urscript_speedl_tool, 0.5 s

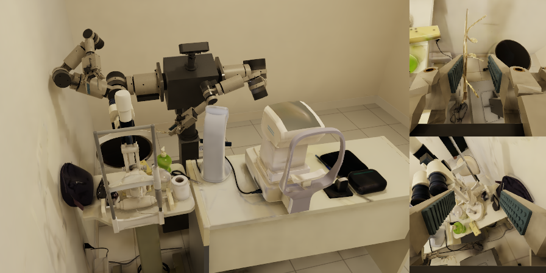R -532 797 1554, 17 63 -76, -92 38 11, 58. L -187 1118 1688, -73 68 9, -9 -21 97, 33. Camera 1265, 0 56 83, 100 0 0

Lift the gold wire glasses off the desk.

speedl(in_tool([-0.007, -0.006, 0.005, 0.00, -0.02, -0.07]), a=5) # right
rq_move(62) # right
speedl(in_tool([0.001, -0.008, 0.013, 0.04, -0.02, 0.03]), a=5) # left
rq_move(255) # left
